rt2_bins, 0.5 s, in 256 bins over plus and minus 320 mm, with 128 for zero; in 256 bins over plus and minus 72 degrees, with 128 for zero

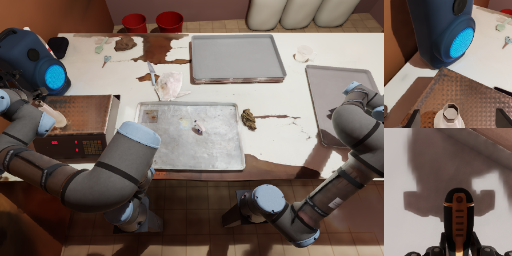R 392 -967 64, 0 0 -100, -31 95 0, 31. L 447 669 390, 63 32 -71, 46 -89 1, 88. Camera -132 17 1069, 49 -3 -87, -6 -100 0

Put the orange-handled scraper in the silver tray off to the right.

0 128 128 128 129 128 128 254 128 128 128 128 128 128 0
